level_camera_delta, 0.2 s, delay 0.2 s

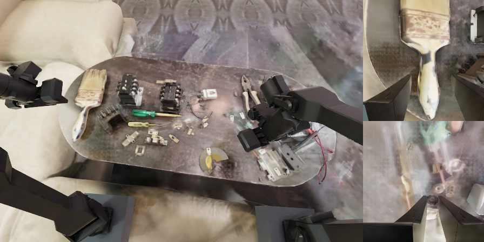R 263 561 199, 1 100 0, 94 0 35, 10. L -392 480 300, 31 92 25, 95 -31 -4, 45. Camera 590, 0 90 44, 100 0 0

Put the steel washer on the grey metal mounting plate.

R516485467500500500490 L500500500500500500499
